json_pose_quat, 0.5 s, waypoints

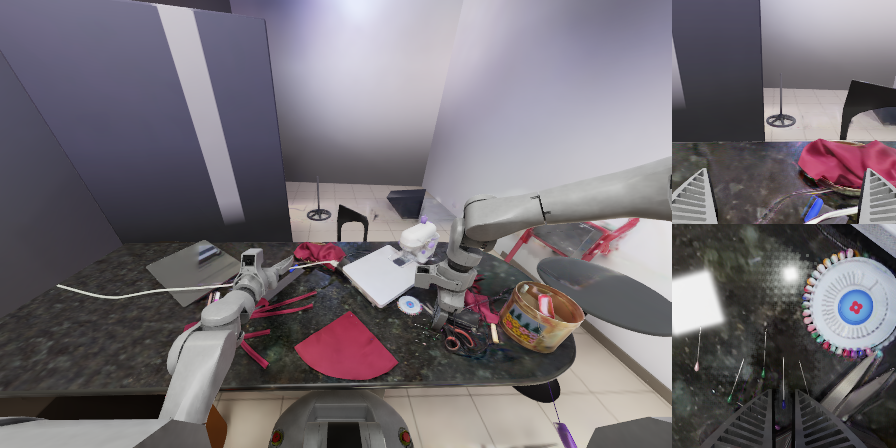R 288 -292 17, 0 0 -100, 93 -36 0, 14. L 457 243 137, 95 -1 -30, -1 -100 1, 119. Base. Camera -116 25 614, 86 0 -50, 0 -100 0
{"right": {"position": [0.288, -0.292, 0.017], "rotation": [0.000, -0.824, -0.566, 0.001], "gripper": 0.014}, "left": {"position": [0.457, 0.243, 0.137], "rotation": [0.005, 0.806, -0.001, 0.592], "gripper": 0.119}, "base": [0.000, 0.000, 0.000]}

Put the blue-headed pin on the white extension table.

{"right": {"position": [0.288, -0.292, 0.014]}, "left": {"rotation": [0.005, 0.806, -0.002, 0.591]}, "base": [0.000, 0.000, 0.001]}
